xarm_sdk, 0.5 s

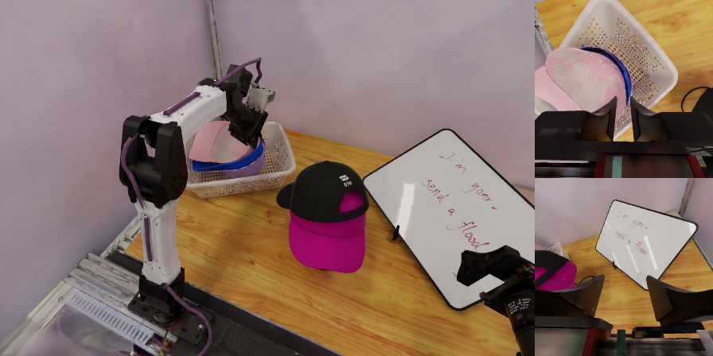R 262 -278 236, 98 6 -21, 0 -96 -29, 85. L 473 316 170, 56 -12 -82, -21 -98 0, 23. Camera -121 -4 732, 62 28 -73, 41 -91 -1
right.set_servo_cartesian([262.3, -277.7, 235.6, -125.8, -69.3, -52.5])
right.set_gripper_position(850)
left.set_servo_cartesian([473.2, 315.9, 170.2, 179.9, -35.0, -12.0])
left.set_gripper_position(231)

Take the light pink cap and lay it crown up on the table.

right.set_servo_cartesian([262.3, -277.9, 235.6, -125.7, -69.3, -52.7])
left.set_servo_cartesian([475.6, 312.6, 167.6, 178.4, -28.7, -6.8])
left.set_gripper_position(203)
